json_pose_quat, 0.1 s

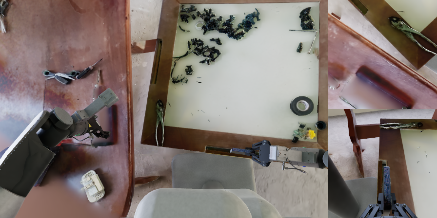R 187 -148 87, 16 83 -53, 98 -19 0, 12. L 306 374 197, 16 2 -99, -80 -59 -14, 70. Camera 156 -24 977, 23 19 -95, -4 -98 -21
{"right": {"position": [0.187, -0.148, 0.087], "rotation": [0.310, -0.674, -0.557, -0.373], "gripper": 0.012}, "left": {"position": [0.306, 0.374, 0.197], "rotation": [0.045, -0.888, 0.453, -0.068], "gripper": 0.070}}

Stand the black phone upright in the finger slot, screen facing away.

{"right": {"position": [0.186, -0.150, 0.085], "rotation": [0.305, -0.678, -0.556, -0.371], "gripper": 0.043}}
